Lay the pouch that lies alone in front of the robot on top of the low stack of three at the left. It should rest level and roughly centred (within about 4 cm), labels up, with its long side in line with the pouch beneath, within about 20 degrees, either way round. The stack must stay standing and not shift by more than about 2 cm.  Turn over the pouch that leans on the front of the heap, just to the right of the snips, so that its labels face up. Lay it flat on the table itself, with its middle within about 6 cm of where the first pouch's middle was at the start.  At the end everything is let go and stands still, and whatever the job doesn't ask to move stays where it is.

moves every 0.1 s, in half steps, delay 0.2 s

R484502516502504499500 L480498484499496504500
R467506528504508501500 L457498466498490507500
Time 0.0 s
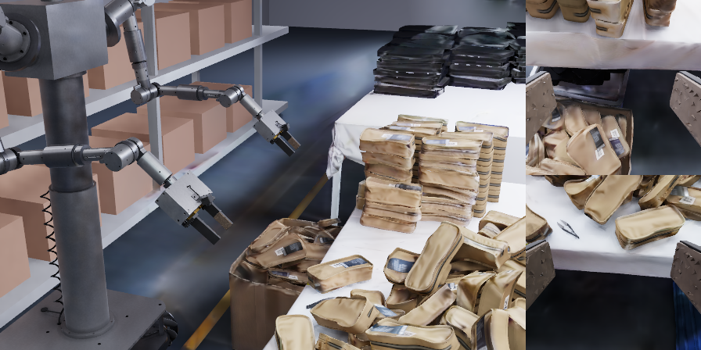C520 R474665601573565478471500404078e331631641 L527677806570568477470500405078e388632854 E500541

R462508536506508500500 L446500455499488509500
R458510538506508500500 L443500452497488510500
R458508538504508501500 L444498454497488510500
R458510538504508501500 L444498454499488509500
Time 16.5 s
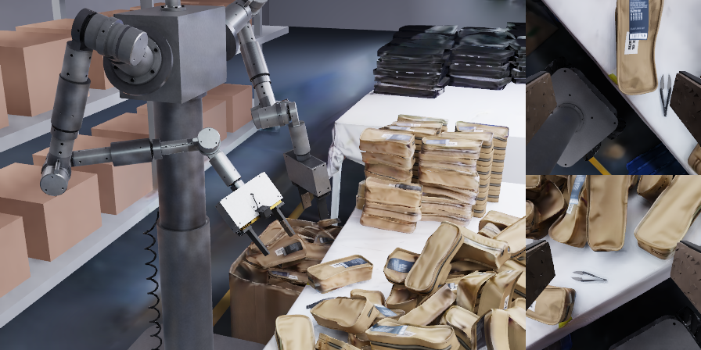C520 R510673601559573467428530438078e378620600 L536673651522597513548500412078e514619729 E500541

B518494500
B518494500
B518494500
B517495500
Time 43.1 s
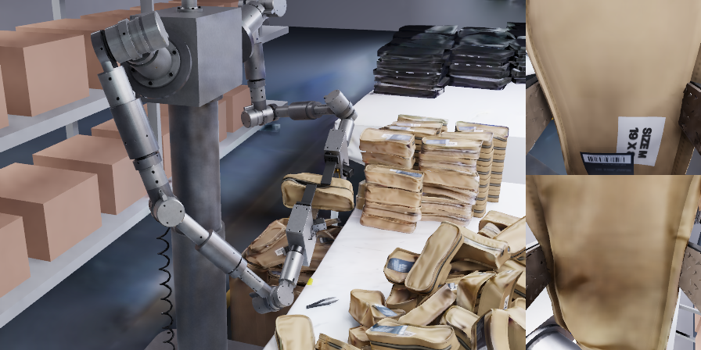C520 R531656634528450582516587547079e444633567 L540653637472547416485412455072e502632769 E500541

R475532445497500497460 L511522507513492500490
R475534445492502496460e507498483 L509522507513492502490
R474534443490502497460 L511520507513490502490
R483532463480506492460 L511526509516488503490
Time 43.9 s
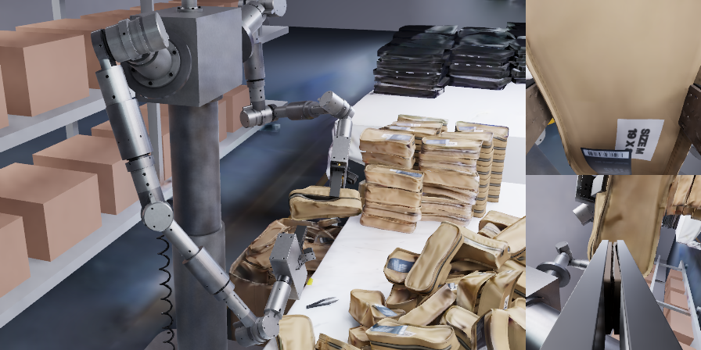C520 R524670618529465589526592527000e438632557 L547663641484564425496424436072e502632767 E500541

R504518505466510486500 L514530510520488502490
R503518503466510486500 L513528508520486502490
R503518503467508484500 L513530508520486502490
R502518506467508484500 L514530510520486502490
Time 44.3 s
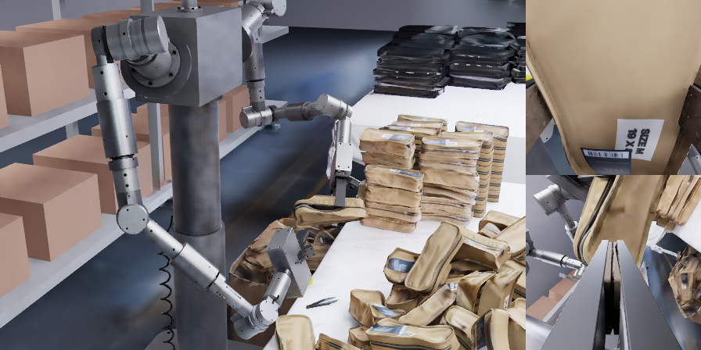C520 R525673619532483593536593505000e429632552 L549669643490573433503432426072e502632764 E500541

R504518505466510486500 L514528510520488502490
R503518503466510486500 L513528508520488502490
R503516503468508486500 L513528508520486502490
R503516503468508486500 L513528508520486504490e526498485
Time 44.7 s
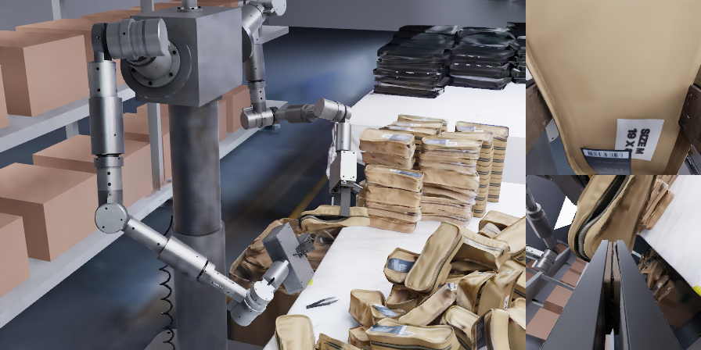C520 R526677621538505592547585476000e418630550 L553676645495583445513446417072e504632760 E500541

R504516505465510485500e457492511 L514528510520488504490e533496484
R504518505465510485500e457492515 L516528509520488502490
R504516505468508486500 L516528509520486502490
R504516505468508486500 L513528508520486502490
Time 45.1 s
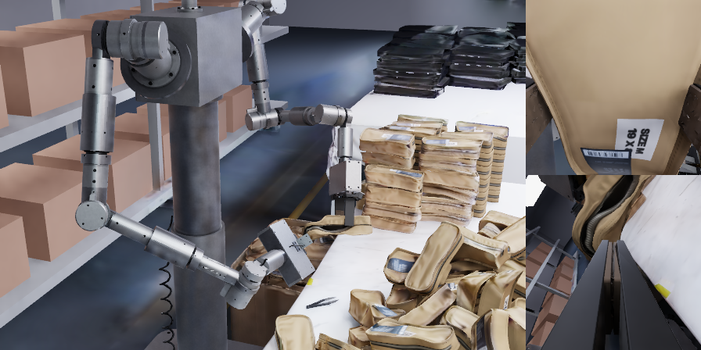C520 R527681622546523586554570453000e409628550 L556683648498591458524459412072e508632755 E500541

R504516505468510486500 L513528508520488502490
R504516505468510486500 L516528509520488502490e536492481
R504516505465508485500 L516528509520486502490e540490482
R504516505465508485500 L517530511520488502490
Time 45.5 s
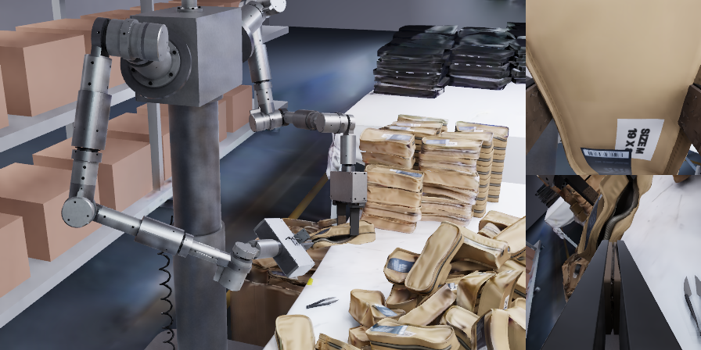C520 R529684622555537575556550434000e402627552 L558689649500596471534473410072e512631749 E500541

R504516505468508486500 L516528509520488502490
R504516507468508486500 L518530509520486502490
R506516506468510486500e474496541 L515530507520486502490
R517520519468510486500e485502562 L516540509520488502490e534484469
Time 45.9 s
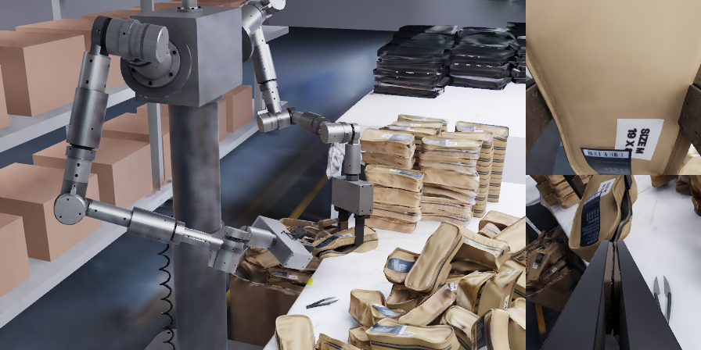C520 R530688623564548561556525421000e398626556 L561696653501599486543487411072e519628743 E500541

R527526531468508486500 L515550507520488502490e536482469
R537524540480504490500 L510546503511492501490
R544522548492502494500 L506542500504498499490
R549520549495502498500 L501544502504498501490
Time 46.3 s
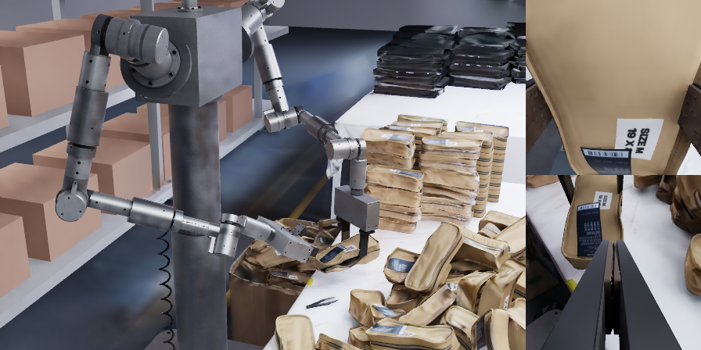C520 R535693629571553547553503415000e397627568 L564706655500600499551499414072e524626737 E500541

R532512531 L501528502
R533510533 L502520499e513496502
R542520541 L502524499e515496506
R547522545 L499526498
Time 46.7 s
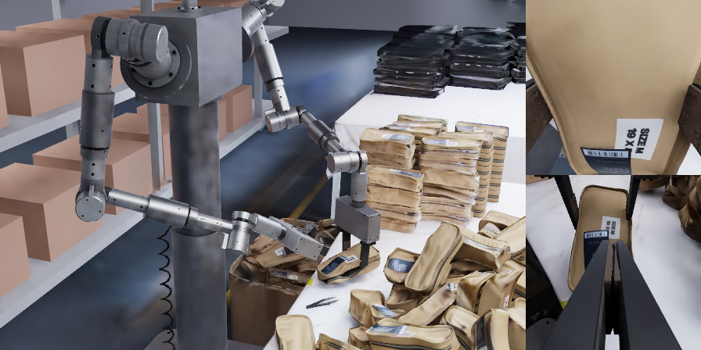C520 R542696636572553545552500415000e404629576 L564712655500600501551501414072e525625735 E500541

R533508533 L501516502
R529512530
R537522534
R538516536
